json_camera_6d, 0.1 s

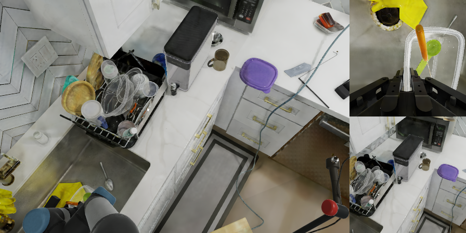R -373 403 1023, 13 33 94, 50 -83 22, 11. Camera 1048, 0 -44 -90
{"arm": {"position": [-0.373, 0.403, 1.023], "rotation": [-0.854, -0.444, 0.271, 0.504, -0.835, 0.223], "gripper": 0.011}}

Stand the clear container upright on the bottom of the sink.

{"arm": {"position": [-0.374, 0.411, 1.036], "rotation": [-0.856, -0.442, 0.270, 0.502, -0.835, 0.224], "gripper": 0.000}}
